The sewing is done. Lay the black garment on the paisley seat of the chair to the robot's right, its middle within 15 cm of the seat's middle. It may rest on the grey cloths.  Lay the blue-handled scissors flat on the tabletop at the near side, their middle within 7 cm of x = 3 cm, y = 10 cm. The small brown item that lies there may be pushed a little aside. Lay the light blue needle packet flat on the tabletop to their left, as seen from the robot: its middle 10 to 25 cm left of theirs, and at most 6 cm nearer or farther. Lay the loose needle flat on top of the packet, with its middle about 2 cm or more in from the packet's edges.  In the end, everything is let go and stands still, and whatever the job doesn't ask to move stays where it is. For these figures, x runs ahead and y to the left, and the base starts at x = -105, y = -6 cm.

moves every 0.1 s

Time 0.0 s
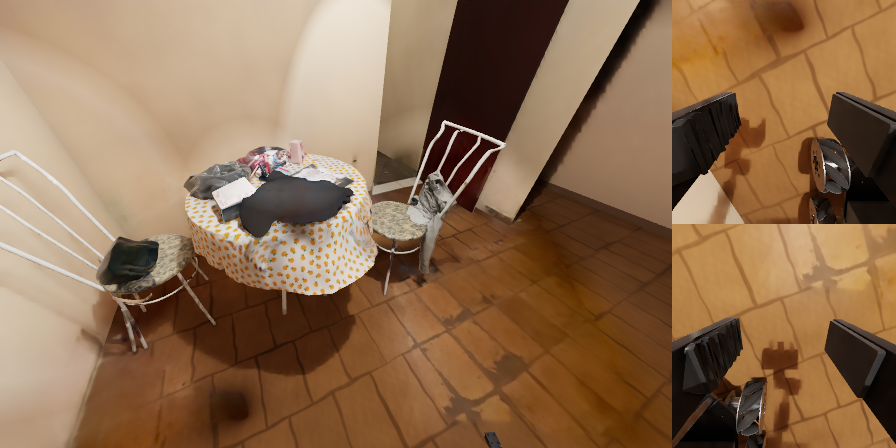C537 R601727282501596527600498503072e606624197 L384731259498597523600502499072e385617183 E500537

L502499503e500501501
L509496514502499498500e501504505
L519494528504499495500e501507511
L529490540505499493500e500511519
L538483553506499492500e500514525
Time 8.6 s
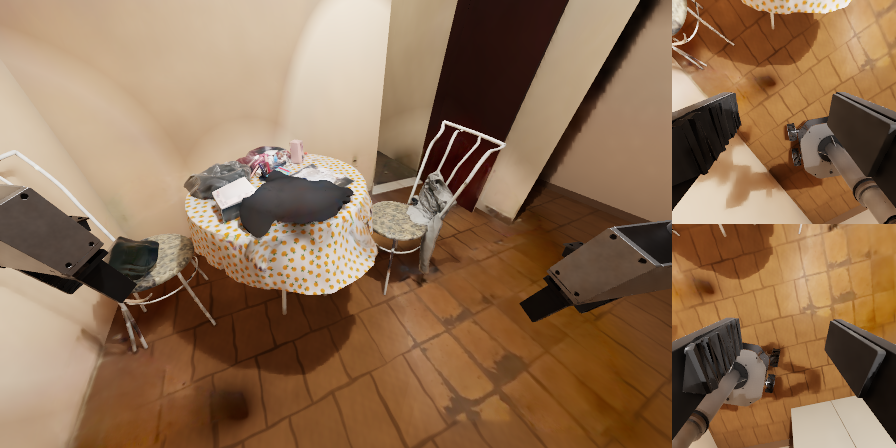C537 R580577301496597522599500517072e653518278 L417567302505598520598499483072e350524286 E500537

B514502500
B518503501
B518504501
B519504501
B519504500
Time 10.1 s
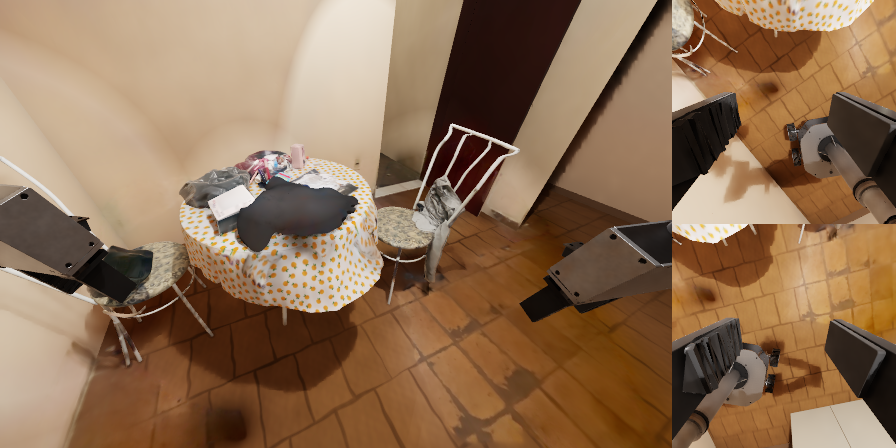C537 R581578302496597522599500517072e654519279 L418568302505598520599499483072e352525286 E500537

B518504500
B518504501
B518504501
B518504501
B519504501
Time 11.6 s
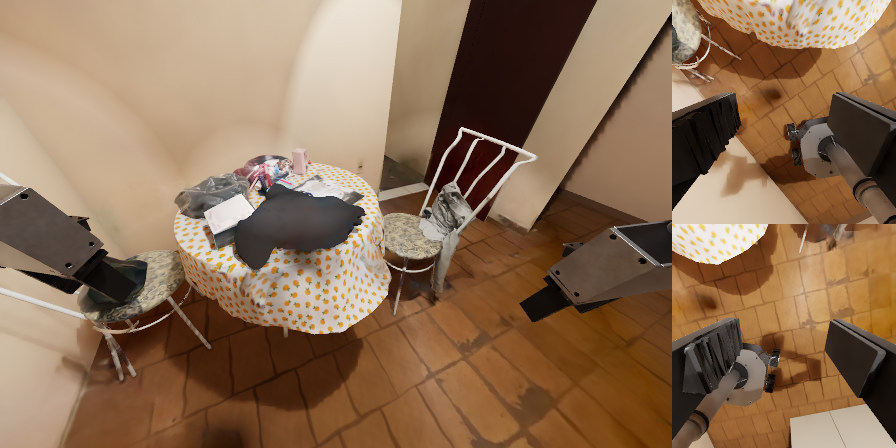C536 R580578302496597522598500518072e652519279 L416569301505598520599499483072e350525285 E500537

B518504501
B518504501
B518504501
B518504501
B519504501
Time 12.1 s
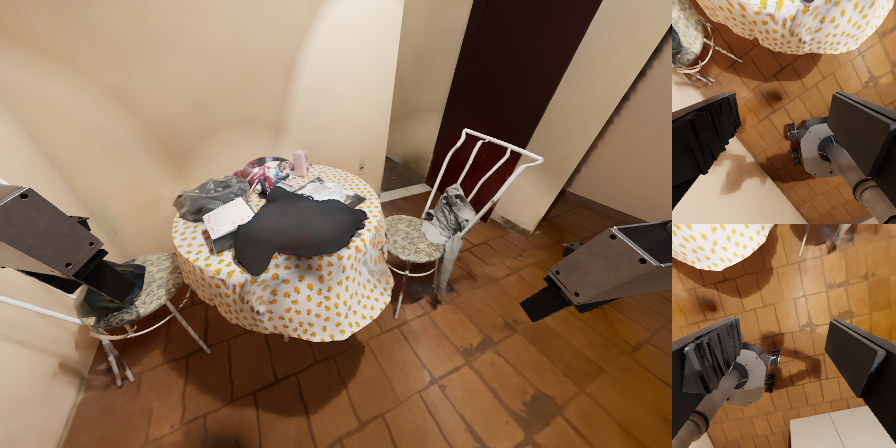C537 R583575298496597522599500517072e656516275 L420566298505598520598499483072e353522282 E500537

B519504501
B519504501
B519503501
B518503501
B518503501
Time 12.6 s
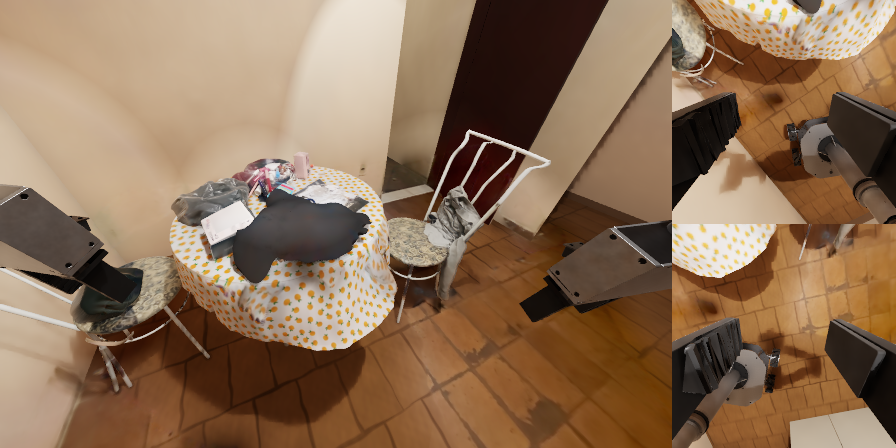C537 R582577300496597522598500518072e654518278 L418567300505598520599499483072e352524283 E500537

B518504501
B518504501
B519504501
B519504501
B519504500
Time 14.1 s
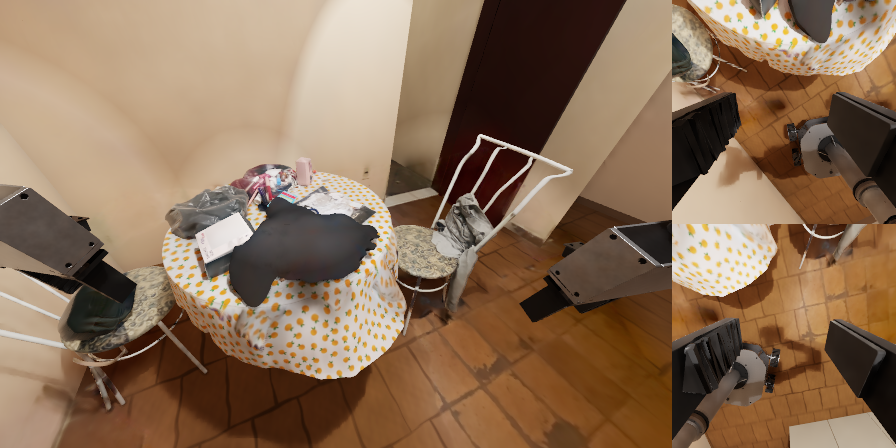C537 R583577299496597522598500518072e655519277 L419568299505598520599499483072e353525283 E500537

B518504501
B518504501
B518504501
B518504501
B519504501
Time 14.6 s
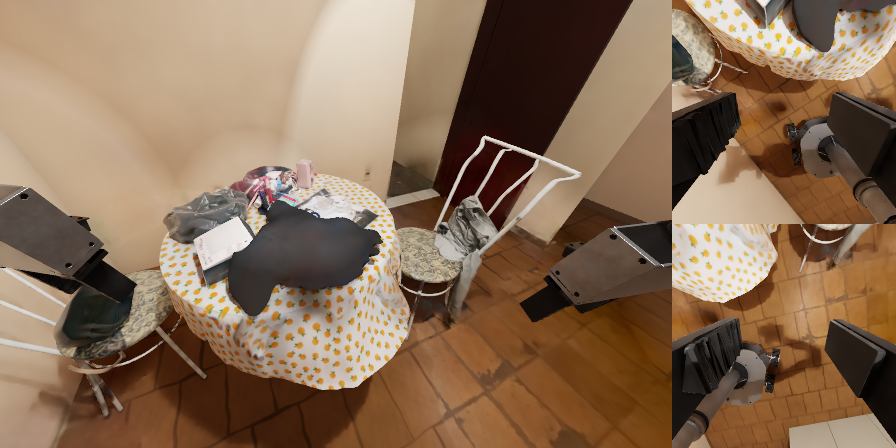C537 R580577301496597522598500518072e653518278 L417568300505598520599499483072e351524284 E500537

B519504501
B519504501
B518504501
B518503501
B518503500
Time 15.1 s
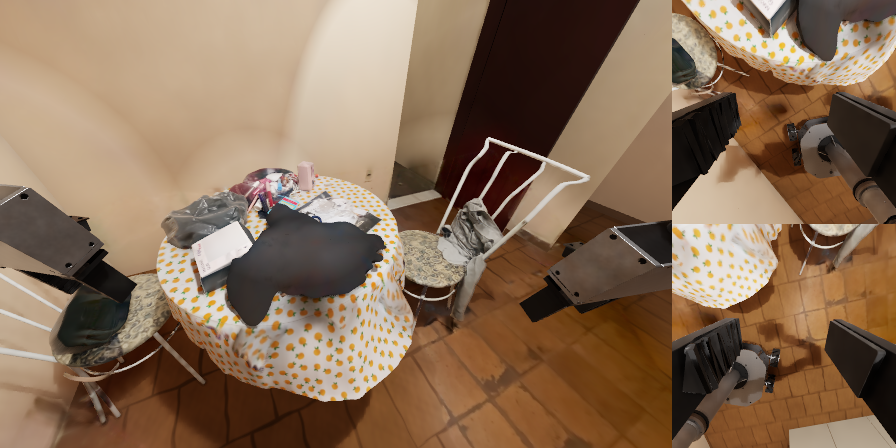C537 R581581301496597522598500517072e654522278 L418571301505598520599499483072e352528285 E500537

B518503501
B519504501
B519504501
B519504501
B519504501
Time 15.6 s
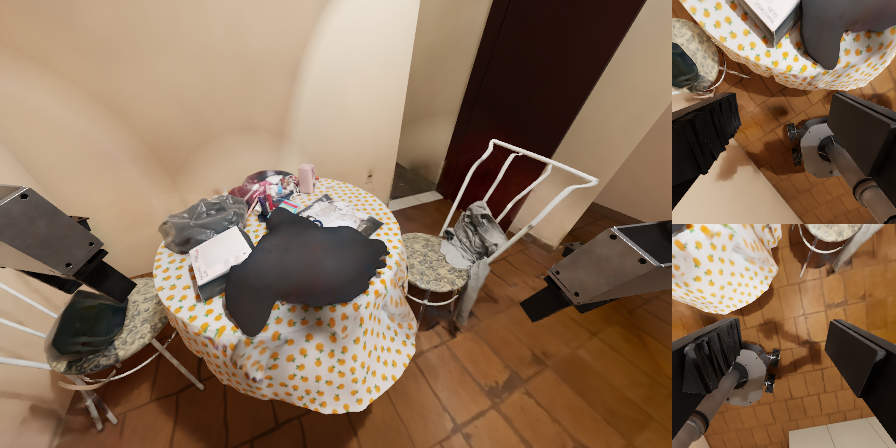C537 R580576298496597522598500518072e653517276 L417567298505598520599499483072e350523282 E500537

B518504501
B518504501
B518504501
B518504501
B519504501
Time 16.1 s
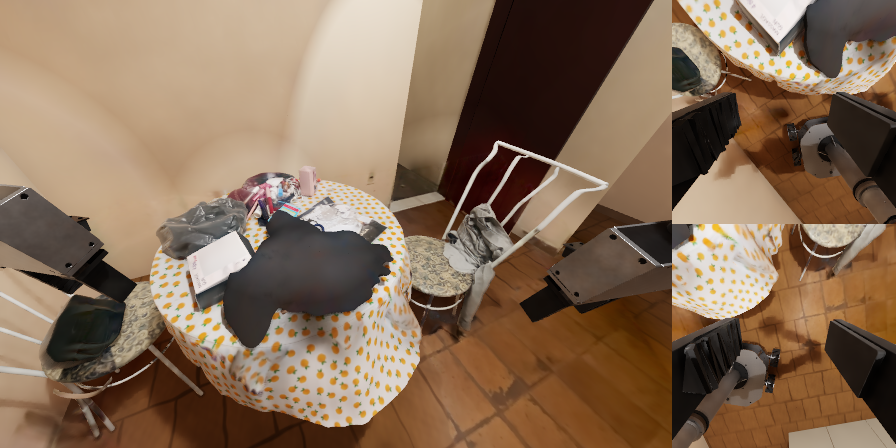C536 R580578302496597522599500517072e653519279 L417569303505598520598499483072e350526287 E500537

B519504501
B519503500
B519503501
B518503501
B518504501
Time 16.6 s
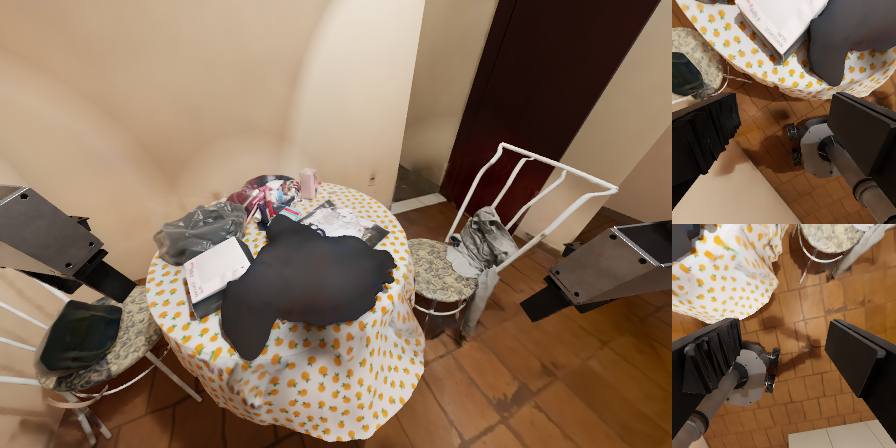C537 R579579301496597522599500517072e651520278 L415570301505598520598499483072e349526285 E500537

B518504501
B518504501
B519504501
B519504501
B519504501
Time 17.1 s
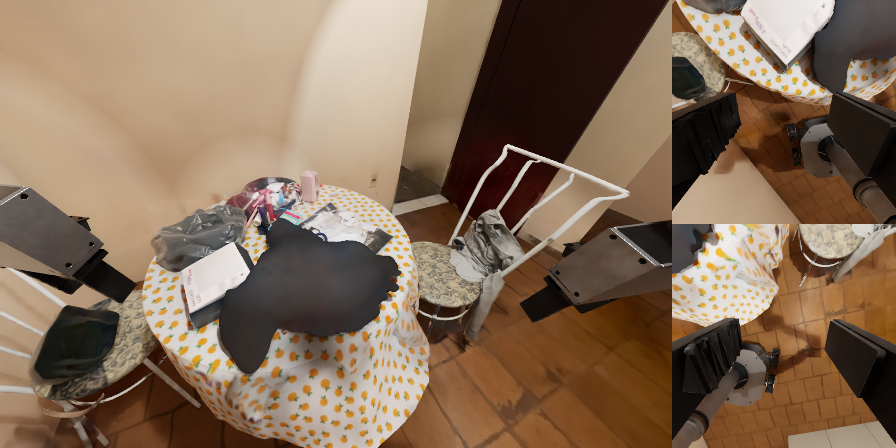C537 R579579301495597522598500518072e652520278 L416570299505598520599499484072e350527283 E500537

B519504501
B518504501
B518504501
B518504500
B518503500
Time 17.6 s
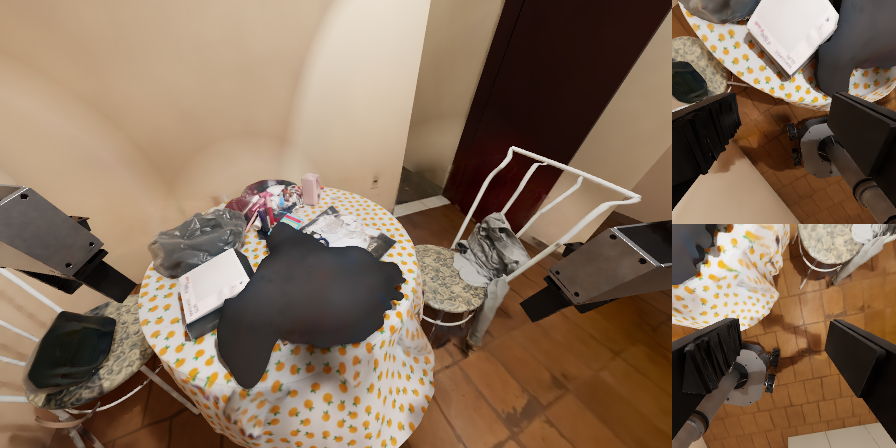C537 R580579300496597522598500518072e652521277 L416570299505598520599499483072e350527283 E500537

B519503501
B519503501
B519504501
B519504501
B518504501
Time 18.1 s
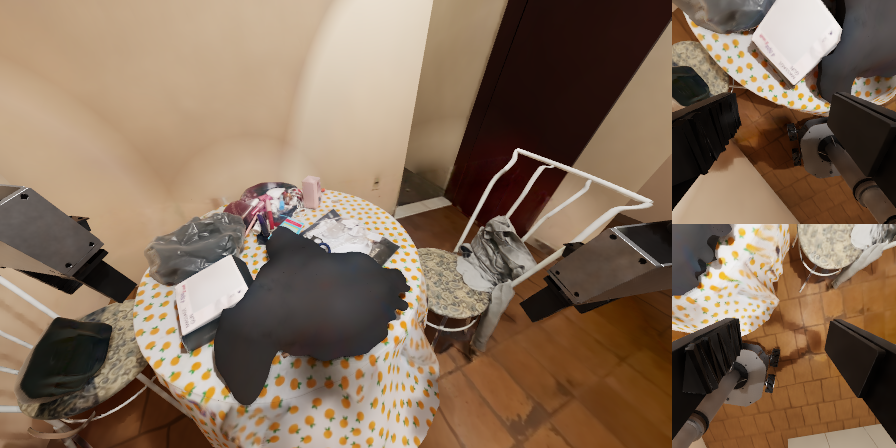C537 R581575300496597522598500517072e654516277 L418565300505598520599499483072e352522284 E500537

B518504501
B518504501
B518504501
B519504501
B519504501
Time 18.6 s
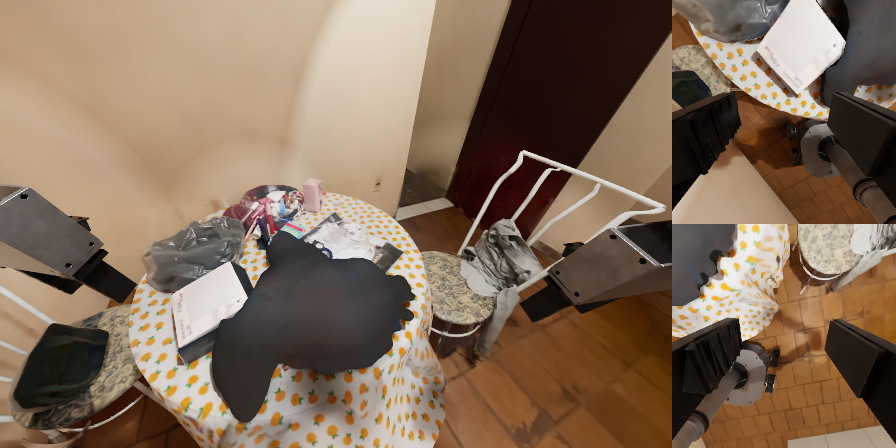C537 R584577302495597522598500519072e657518280 L421567299504598520599499485072e355524281 E500537

B519504501
B519504501
B518503501
B518503501
B518503501
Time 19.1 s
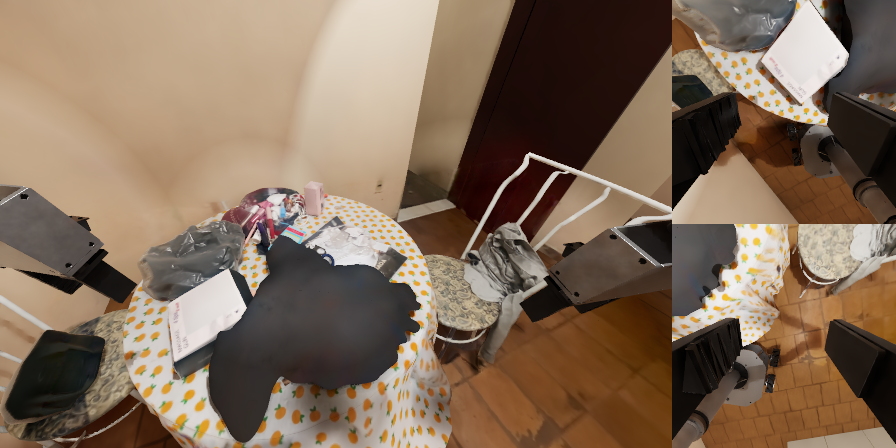C537 R577579301495597522598500519072e650520279 L414570299505598520599499484072e348526282 E500537

B518504501
B519504501
B519504500
B519504501
B519504501
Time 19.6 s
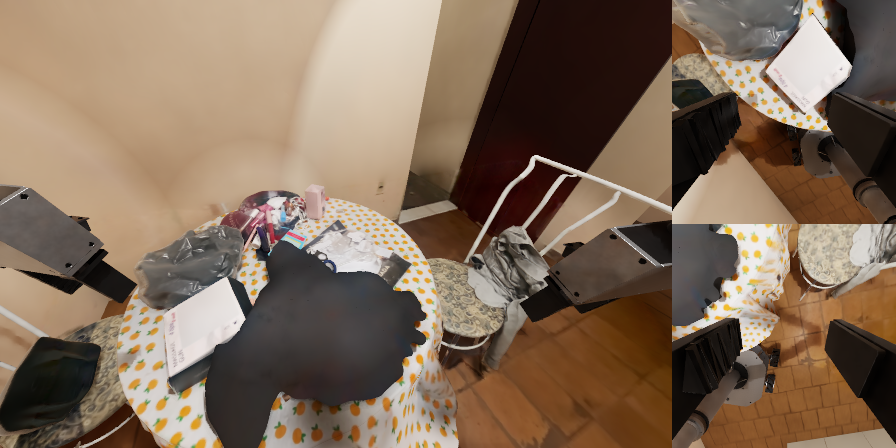C537 R576580300496597522598500518072e649521277 L413571299505598520599499483072e347527283 E500537

B518504501
B518504501
B518504501
B518503501
B519503501
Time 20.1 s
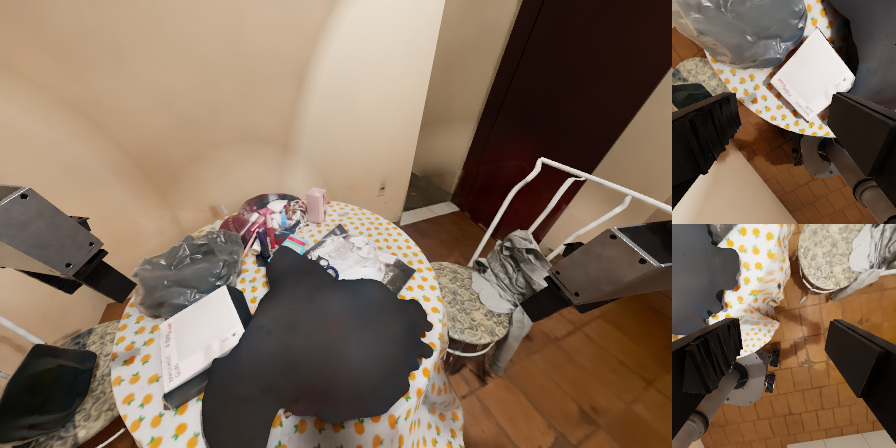C537 R583579303495597522598500519072e656520282 L420570300504598520599499485072e354526283 E500537

B519503501
B519504500
B519504500
B518504501
B518504501
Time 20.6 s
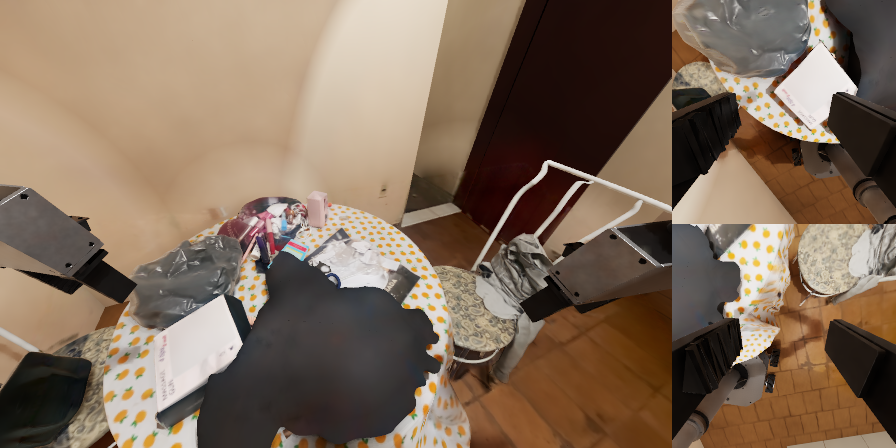C537 R580578298496597522599500517072e652519275 L416569300505598520598499482072e350525284 E500537

B518504501
B519504501
B519504501
B519504501
B519504501
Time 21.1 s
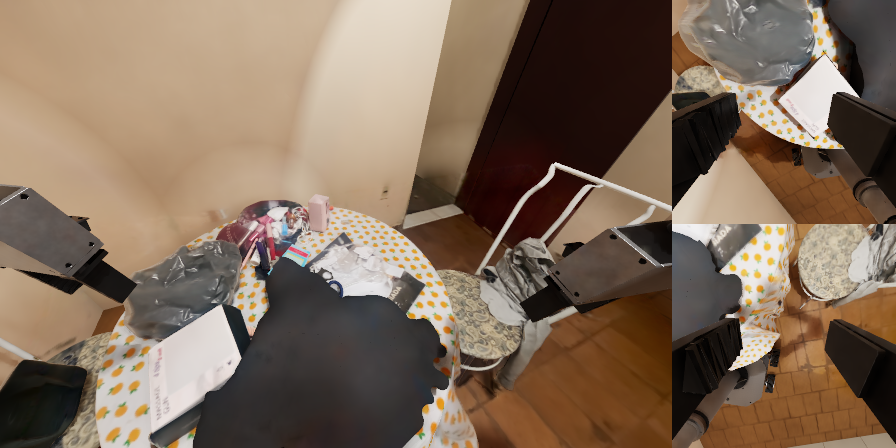C537 R580583297496597522599500514072e652524272 L417573302505598520598499480072e350530288 E500537

B518504501
B518503501
B518503501
B518503501
B519504501
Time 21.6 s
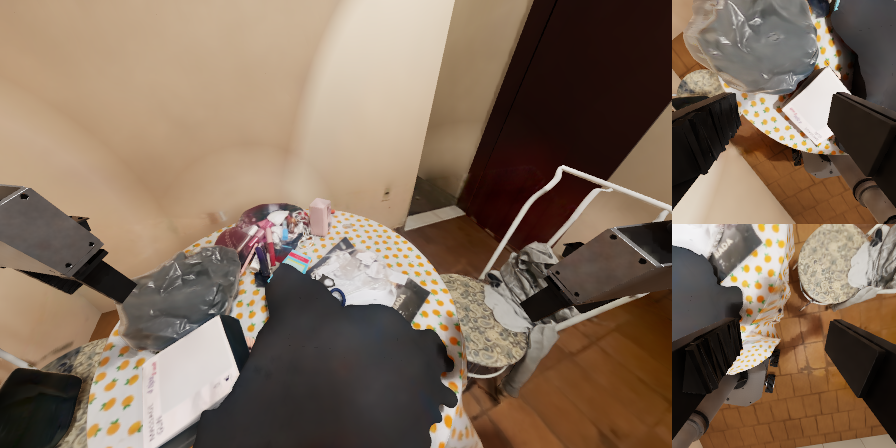C537 R581573298496597522598500518072e654514275 L418563298505598520599499483072e352520281 E500537

B519504501
B519504501
B519504501
B518504501
B518504501
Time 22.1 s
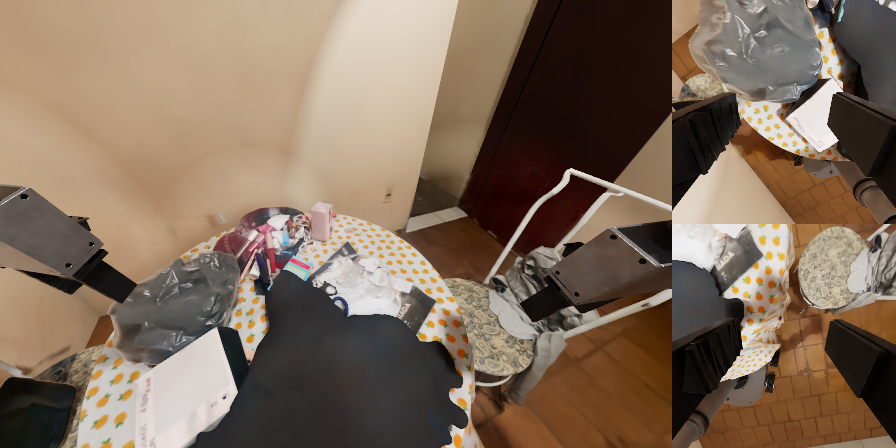C536 R582575299496597522599500517072e654516275 L418565300505598520598499482072e352522284 E500537

B518504501
B518504501
B519503501
B519503500
B514503500
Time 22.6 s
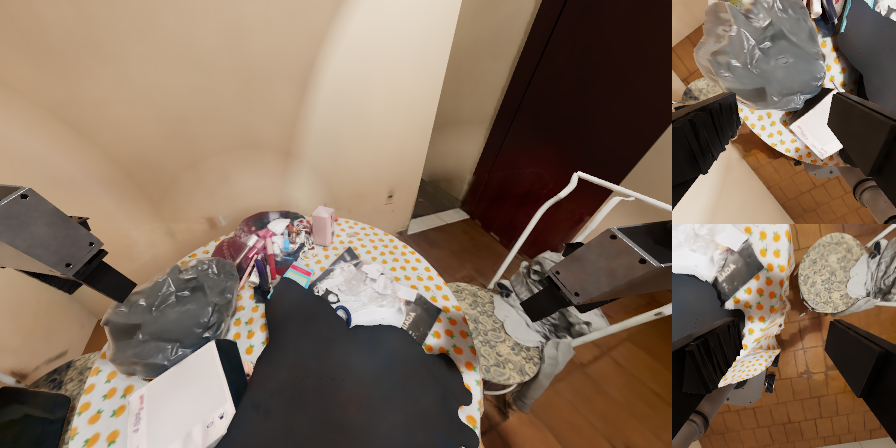C537 R582577299496597522598500518072e655518276 L419568299505598520599499483072e353524282 E500537

B509502500
hold
hold
hold
hold
E500645
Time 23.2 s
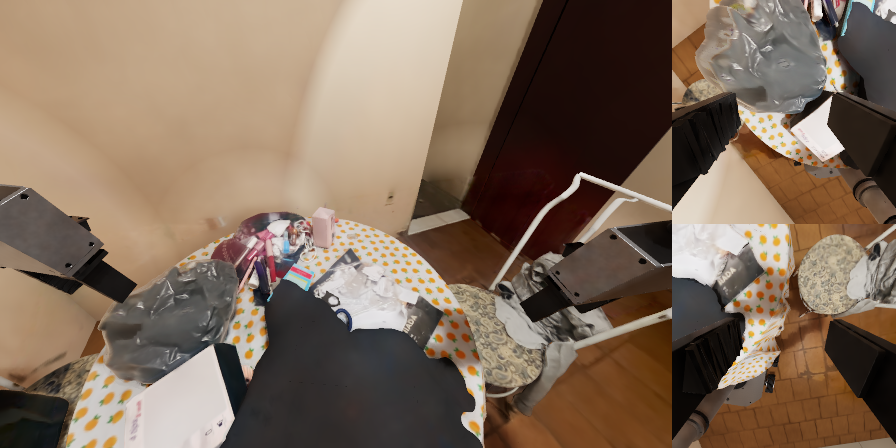C537 R582576306496597522598500517072e654517283 L418567307505598520599499483072e352523290 E500537

E500645
E500598
E500528
hold
hold
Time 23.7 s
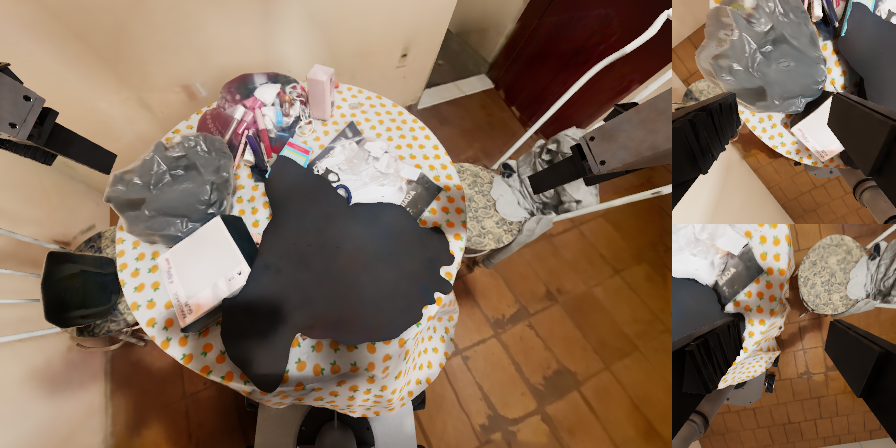C566 R580569299496597522598500518072e652510277 L417560299505598520599499483072e351516283 E500566

R497500501e496498503
R488499504500501499500e486492508
R476500506499503498500e474485515
R464502507499504498500e461482520
R454505506499504498500e450482524
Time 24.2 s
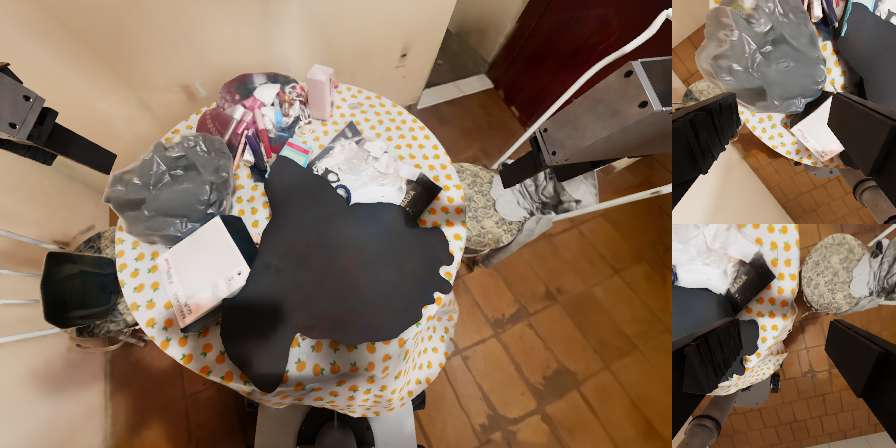C566 R570569302498598521599499513072e642505283 L417560299505598520599499483072e351516282 E500566

R443510502499504498500e440484525
R435516496498504499500e431488523
R430522488497504499500e426494520
R429527479497504499500e423502515
R430530471496502500500e424508509
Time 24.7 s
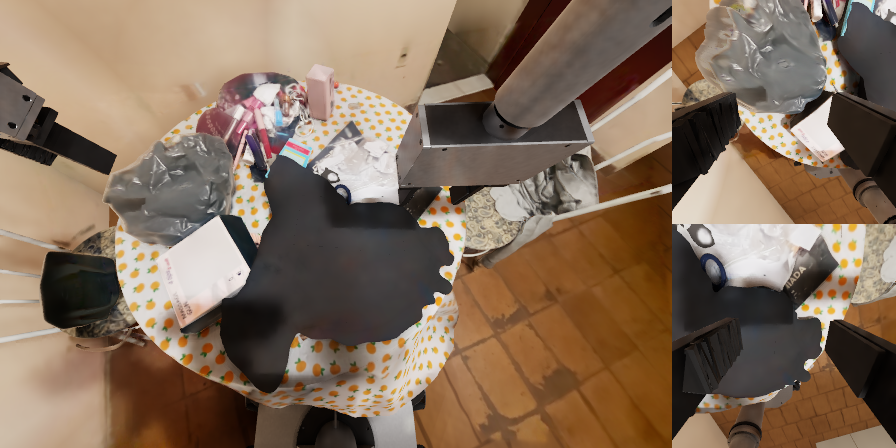C566 R531580296501598517600498503072e601500294 L417560299505598520599499483072e351516282 E500566

R435532465496502501500e430512503
R444530463496502500500e437514498
R455526464496501500500e448515496
R467520470497501501500e463512495
R481512482e479507496
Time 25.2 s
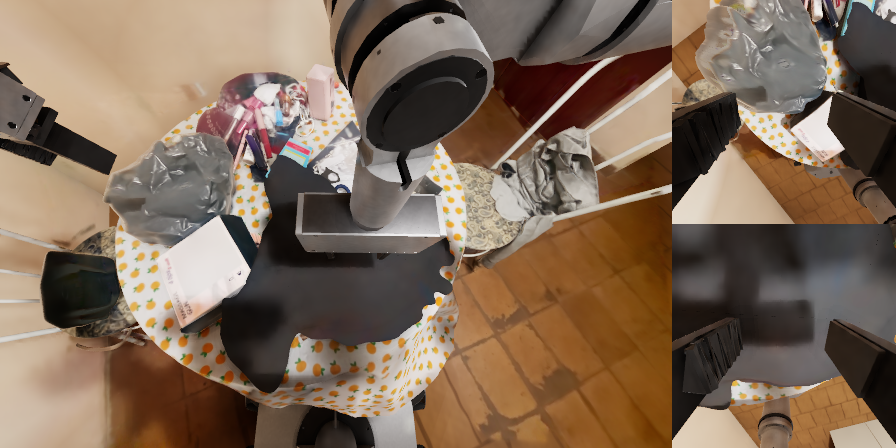C566 R506593279500599511600500499072e574506293 L417560299505598520599499483072e351516282 E500566

R494505494e492503499
hold
hold
hold
hold
R500504500499500500482
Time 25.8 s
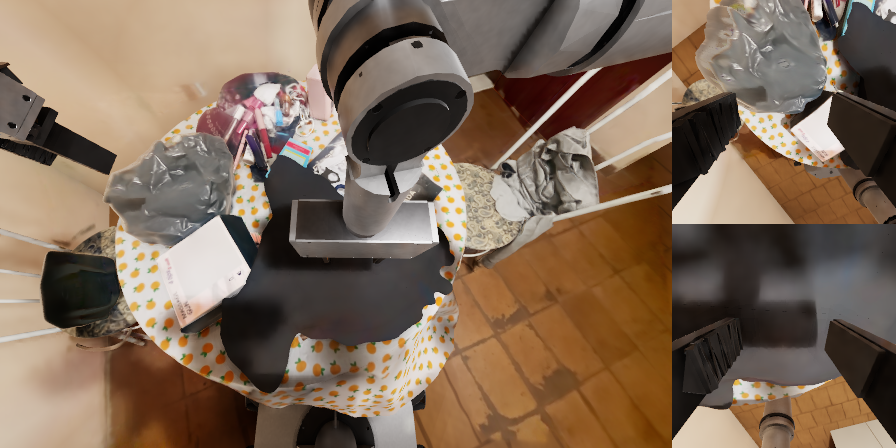C566 R505594279500599511600500500065e572507292 L417560299505598520599499483072e351516282 E500566

R500507499499500500482
R500506499500500500495
R500506500
R501506500
R501506500
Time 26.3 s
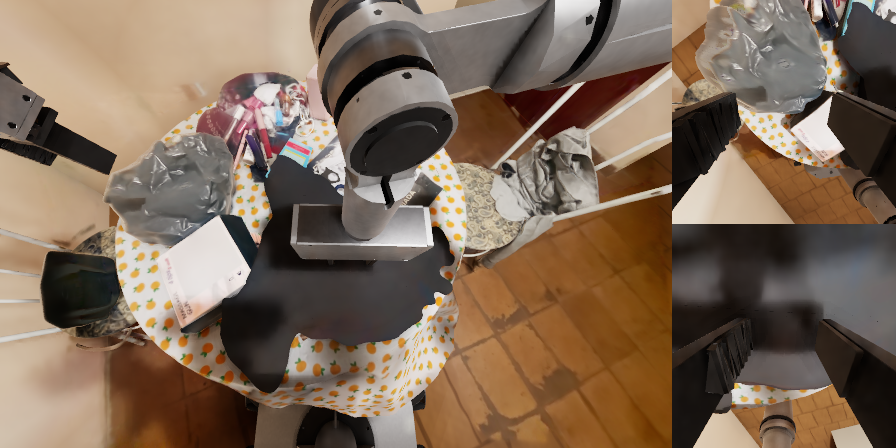C566 R505597279500599510600501499055e572508293 L417560299505598520599499483072e351516282 E500566

R500506500
R500505500
R500505500
R500505500
R500504500
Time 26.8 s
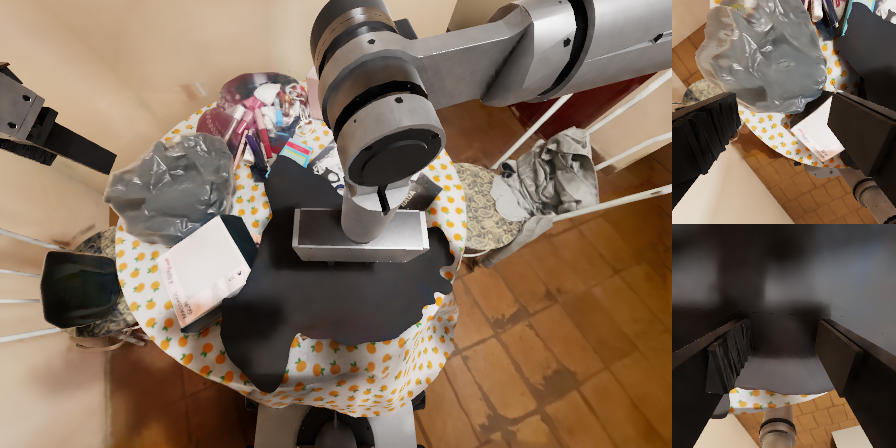C566 R505599279500599510600501499054e572509294 L417560299505598520599499483072e351516282 E500566

R500503500
R500503500
R500503500
R500503500
R501503500
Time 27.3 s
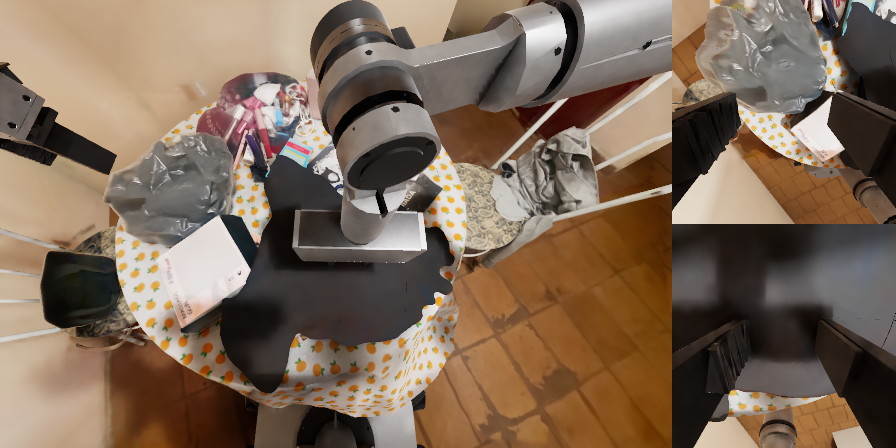C566 R505600279499599511600501499054e571510294 L417560299505598520599499483072e351516282 E500566

R501503500
R500503500
R500503500
R501503499
R501503499
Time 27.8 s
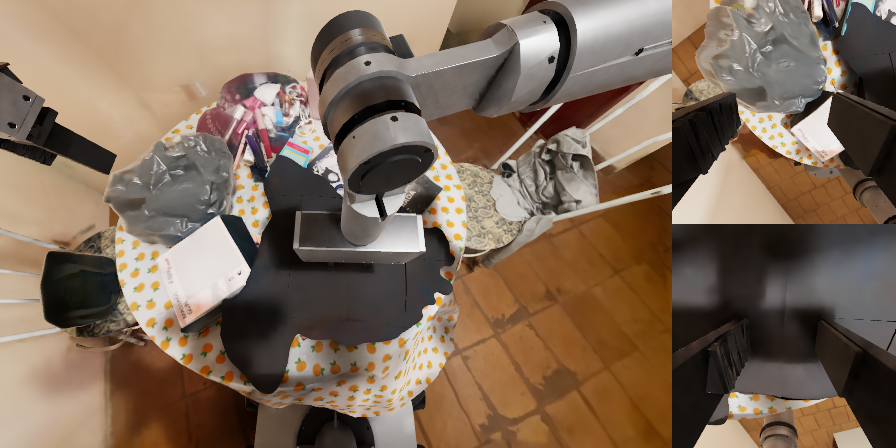C566 R505601279499599511600501499054e571511294 L417560299505598520599499483072e351516282 E500566

R501504500
R500504500
R500503500
hold
hold
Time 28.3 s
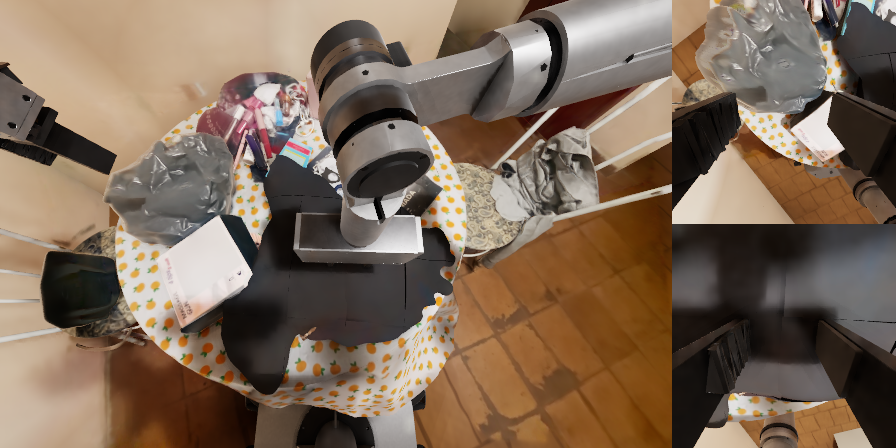C566 R504602279499599511600501498054e571511294 L417560299505598520599499483072e351516282 E500566

hold
hold
R501501500500500499460
R501501500500500499460
R500501500500500500471
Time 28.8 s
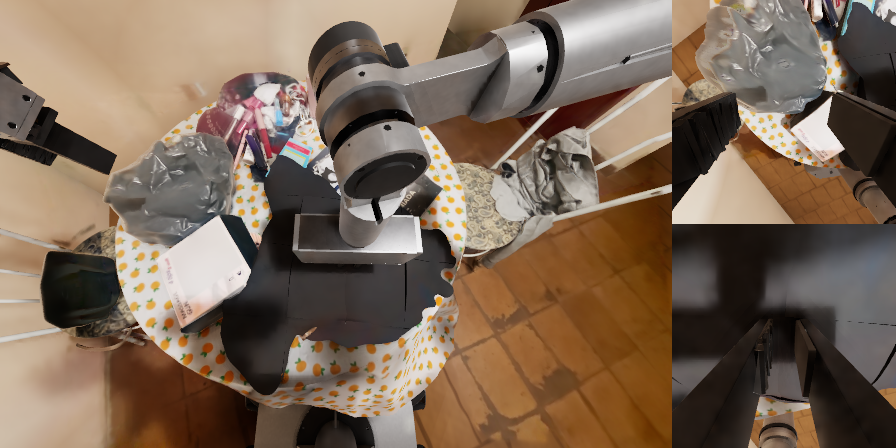C566 R504602279499599511600501499009e571511294 L417560299505598520599499483072e351516282 E500566

R500501500500500500482
hold
hold
hold
hold
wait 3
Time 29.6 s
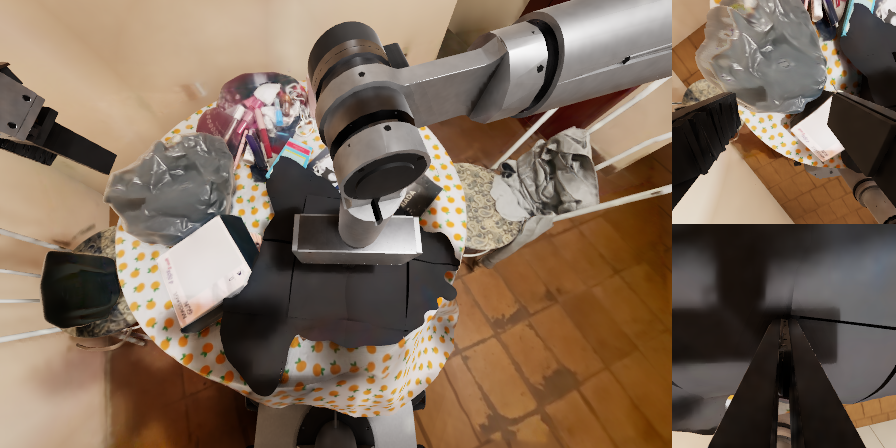C566 R504602279499599511600501499000e571511294 L417560299505598520599499483072e351516282 E500566

R501497500
R501494500
R500490500
R500487500
R500487500
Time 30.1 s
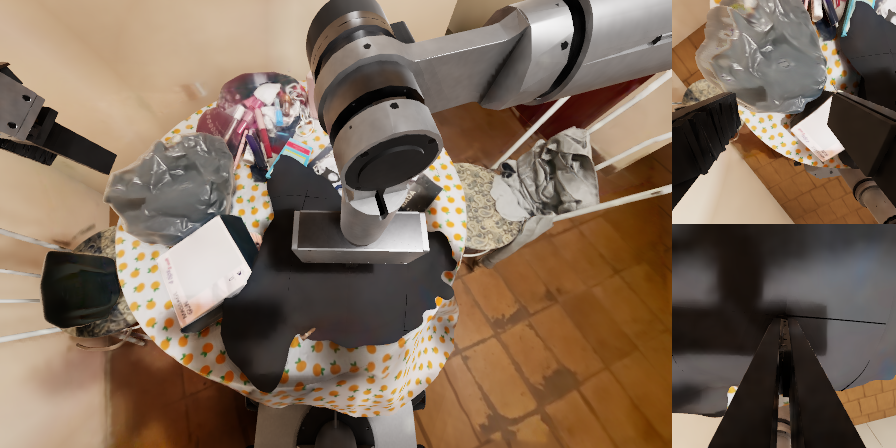C566 R505598278501599511600500499000e571509293 L417560299505598520599499483072e351516282 E500566

R500490500
R500492500
R500496500
hold
hold
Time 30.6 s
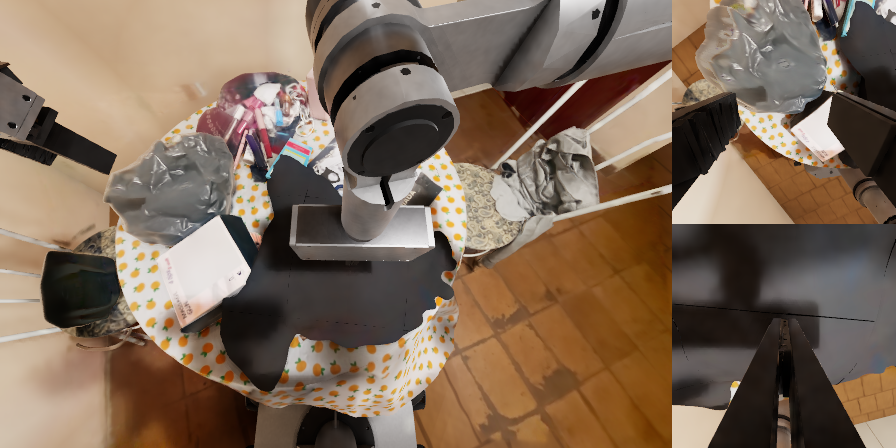C566 R505595278500599511600500499000e572508293 L417560299505598520599499483072e351516282 E500566

hold
hold
R500500501499500500540
R500500500499500500540
R500500500500500500531
R499500500500500500514
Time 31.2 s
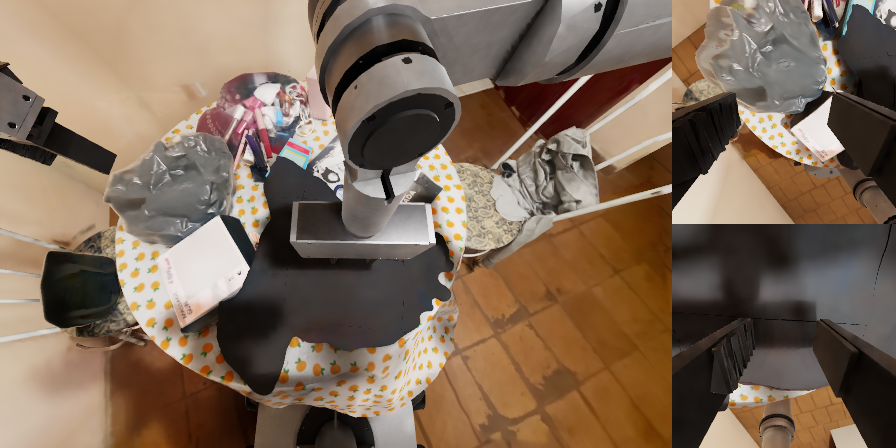C566 R505595279500599510600500499051e572508293 L417560299505598520599499483072e351516282 E500566

hold
hold
hold
hold
R500504500
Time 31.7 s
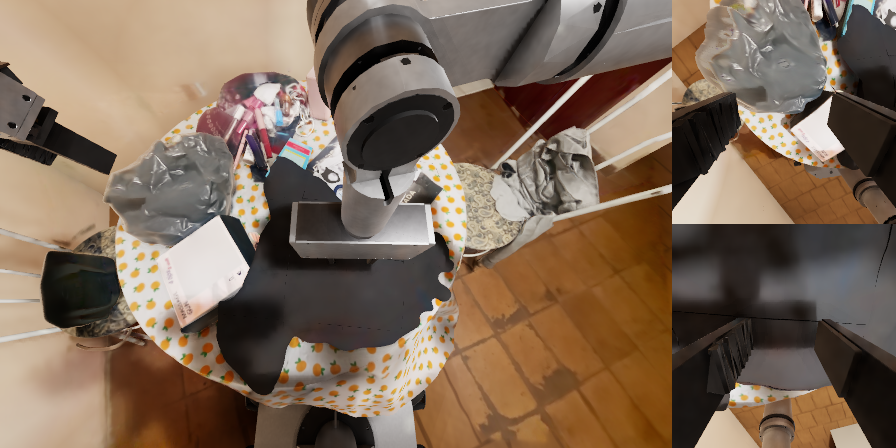C566 R505595279500599510600500499054e572508293 L417560299505598520599499483072e351516282 E500566

R500508499
R501506499
R501505500
R500506500
R500507499
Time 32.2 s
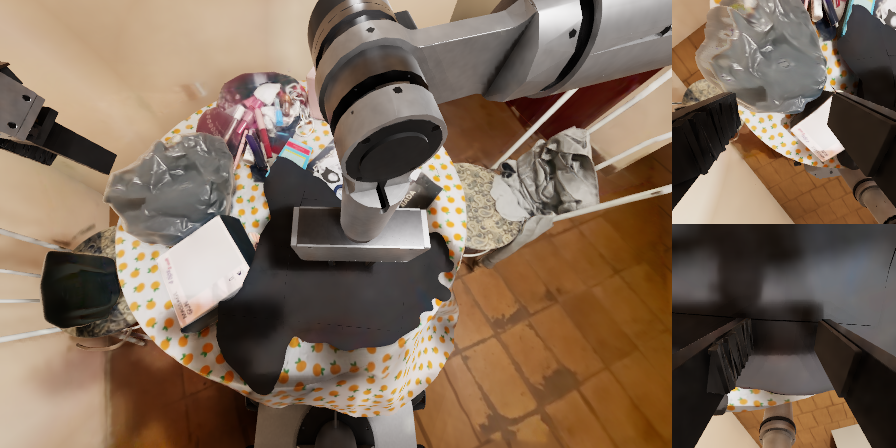C566 R505598278500599510600500499054e572509293 L417560299505598520599499483072e351516282 E500566

R501506499500501500500
R501505499
R500505500
R500505500
R500504499
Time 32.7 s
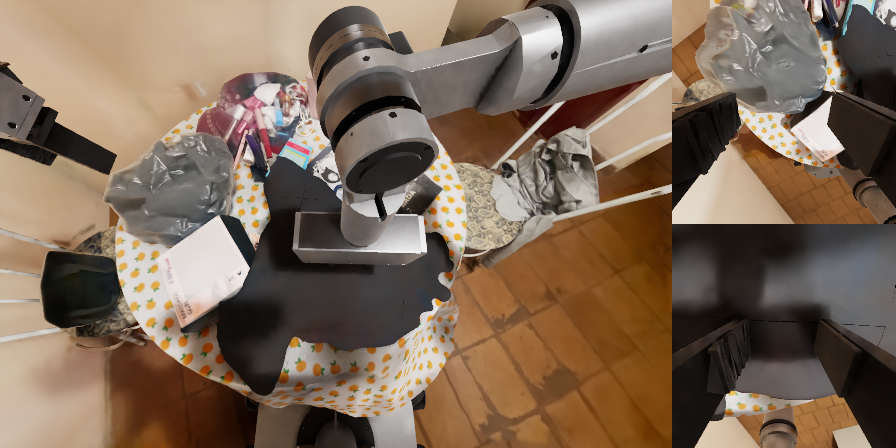C566 R505601278500599510600500498054e571510294 L417560299505598520599499483072e351516282 E500566

R500503499
R500503500
R500503500
R501503500
R501503500
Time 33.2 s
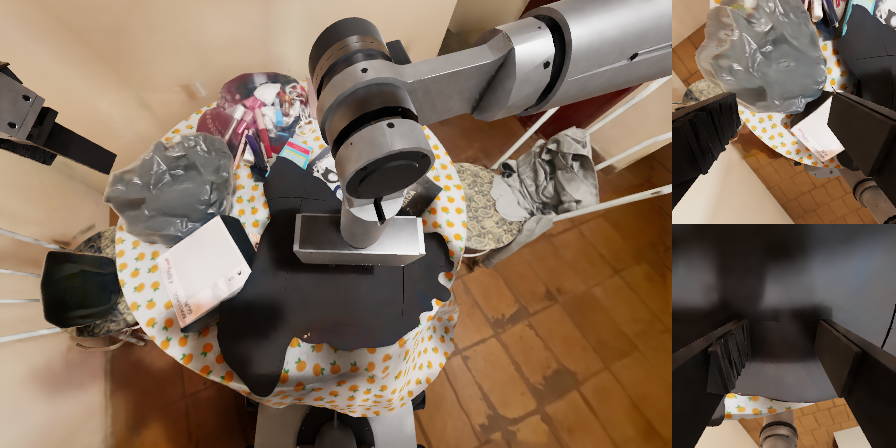C566 R505602278500599511600500498054e571511294 L417560299505598520599499483072e351516282 E500566

R500503499500501500500
R500503499
R501503500
R500503500
R500503499
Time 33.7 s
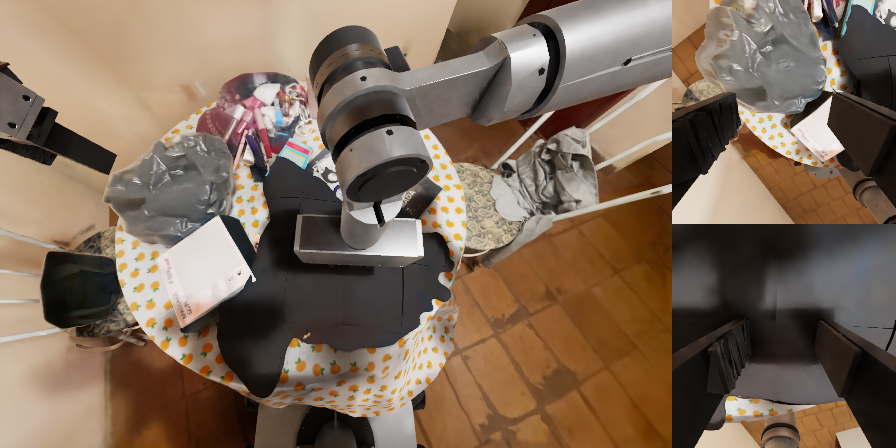C566 R505603278500599511600501497054e571511294 L417560299505598520599499483072e351516282 E500566

R501503499
R501504500
R500503500
R500503499
R501503499
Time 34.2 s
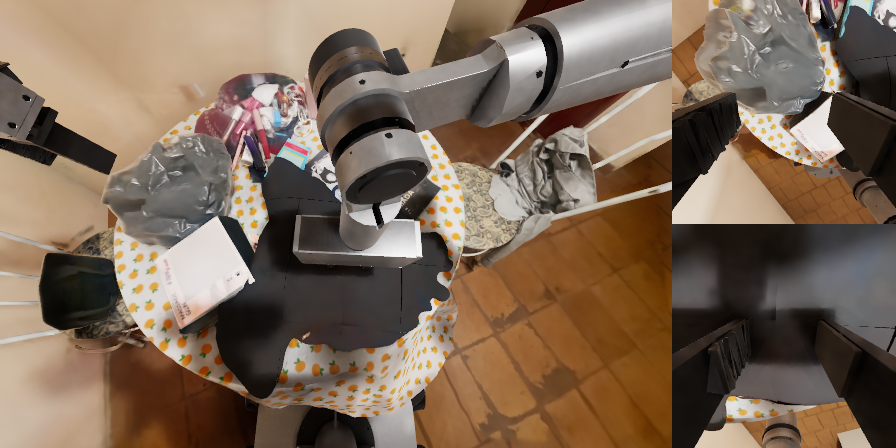C566 R504603279499599511600501496054e571511294 L417560299505598520599499483072e351516282 E500566

R501503500
R501503500
R501503499
R501503499
R501503500
R501503500
R501503499
R501503500
R501503500
R501503499
R501503499
R501503500500500499460
R501503500500500499460
R501503497499499499471
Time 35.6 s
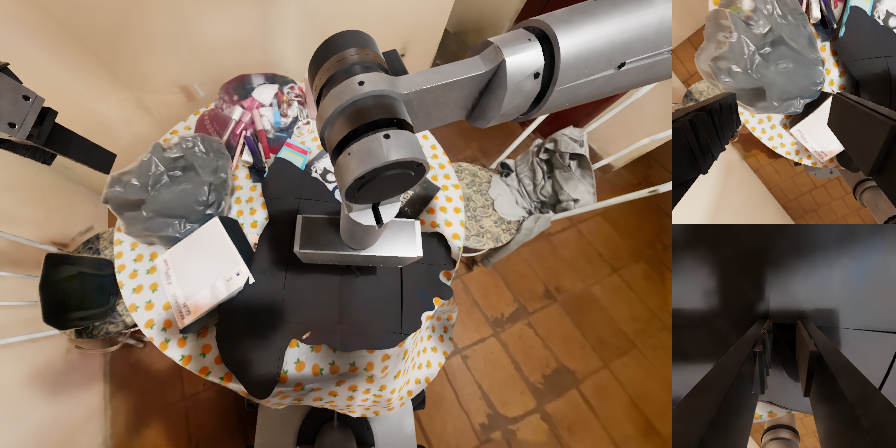C566 R505603279500599511600500496019e570511294 L417560299505598520599499483072e351516282 E500566

R500500499499500500481
R501500496499499500484
R500499499500500500484
R500501499500500500484
hold
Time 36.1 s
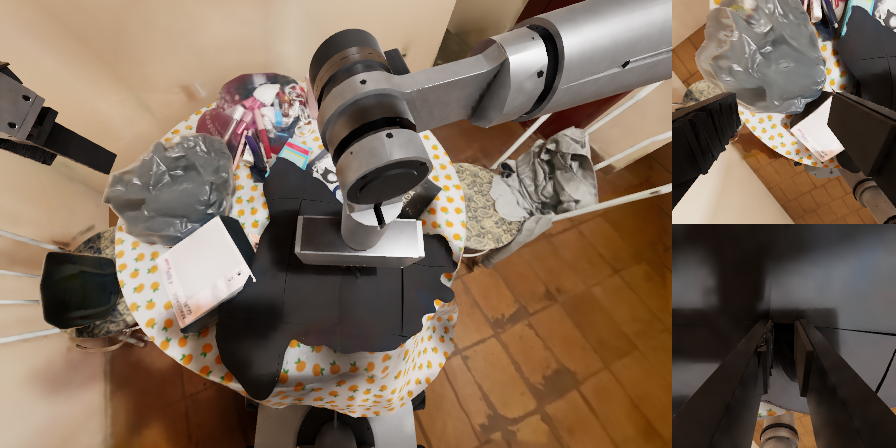C566 R505603278500599511600500497016e571511294 L417560299505598520599499483072e351516282 E500566

hold
hold
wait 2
R499492505501500500490e501497499
R496467517504501500490e503484493
R496437527507501499490e505469486
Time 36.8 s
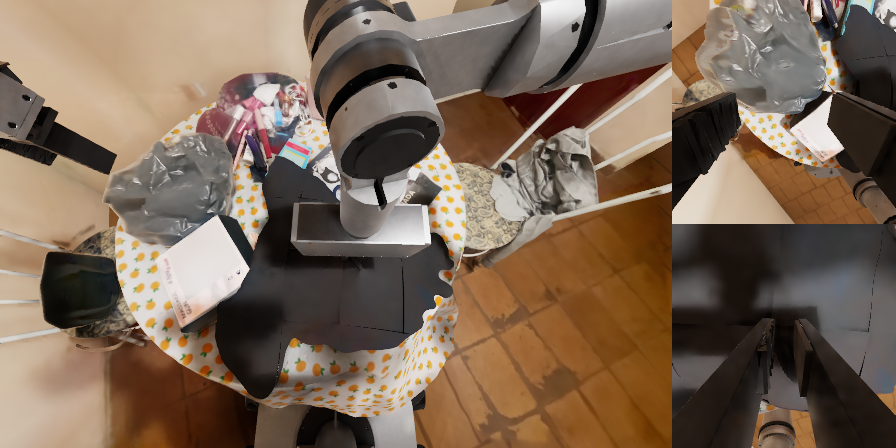C566 R505593282502599514600498498016e572506291 L417560299505598520599499483072e351516282 E500566

R498412528509502500490e509459478
R503397519509501501490e512454472
R509394507507499501490e514455468
R514405494504498501486e514462469
R515426488503498502488e513471474
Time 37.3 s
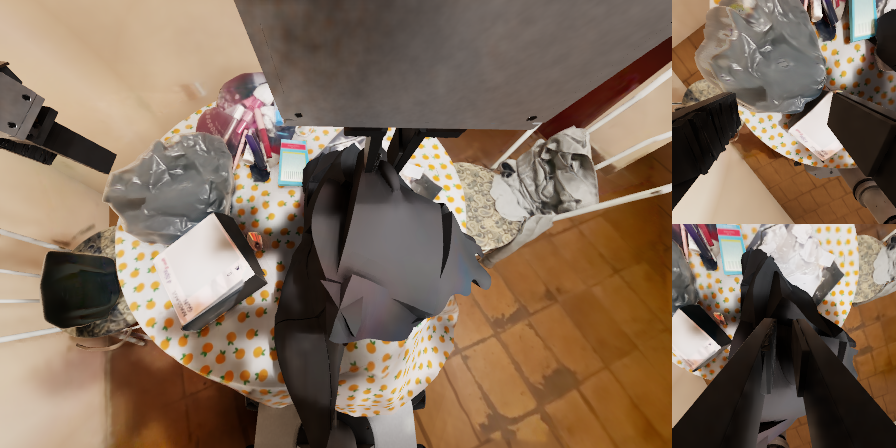C566 R510541287502596526600499498013e577485277 L417560299505598520599499483072e351516282 E500566

R510456490502498502488e509483483
R504484497501499501488e503494494
R501498500
hold
hold
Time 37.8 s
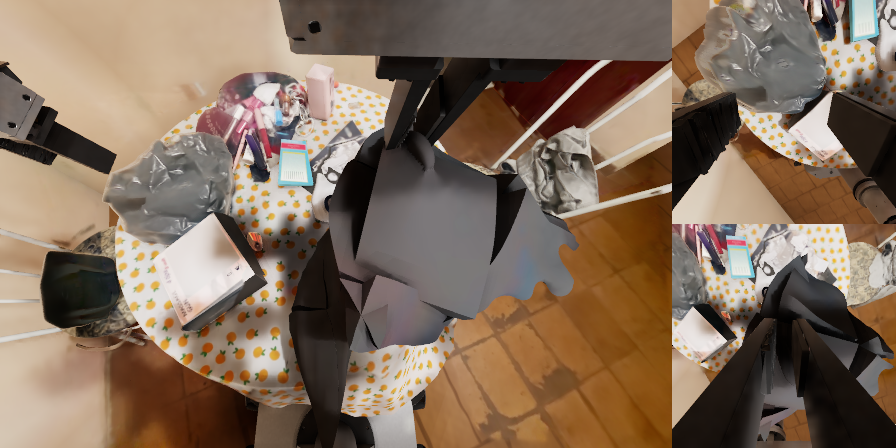C566 R512534285500596528600500499013e580481274 L417560299505598520599499483072e351516282 E500566

hold
hold
R501499505e501501501
R505495517500500501490e507501504
R513490533501501503490e518500507
